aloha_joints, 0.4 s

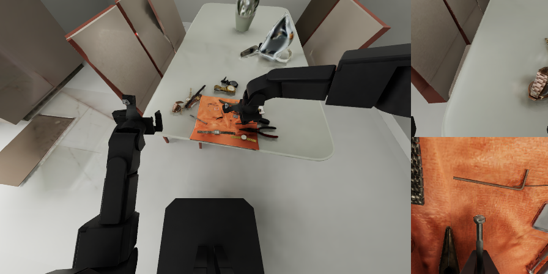R joints -75 29 106 -77 -64 34 60, 563 -145 26, -1 -1 -100, 100 -2 -1, 4. L joints -4 -8 2 116 1 1 -42, 540 254 120, 94 7 -33, 3 -99 -13, 99. Torso joints 80. Base. Camera 219 27 491, 50 0 -87, 0 -100 0
[-0.071, -0.147, 0.030, 2.027, 0.017, 0.018, -0.733, 0.99, -1.315, 0.510, 1.851, -1.346, -1.123, 0.589, 1.054, 0.04, 0.080, 0.000, 0.000, 0.000]

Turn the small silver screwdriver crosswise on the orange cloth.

[-0.071, -0.147, 0.030, 2.027, 0.017, 0.018, -0.733, 0.99, -1.312, 0.510, 1.835, -1.340, -1.117, 0.592, 1.060, 0.00, 0.080, 0.000, 0.000, 0.000]
